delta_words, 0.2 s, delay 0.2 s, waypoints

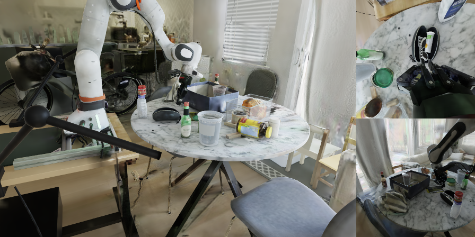R 4 401 1291, -29 92 -25, -26 18 95, 15. Camera 498, 0 36 93, 100 0 0

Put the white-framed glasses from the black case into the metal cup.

R right 7 near 3 tipnear 1 tipright 1 close 1
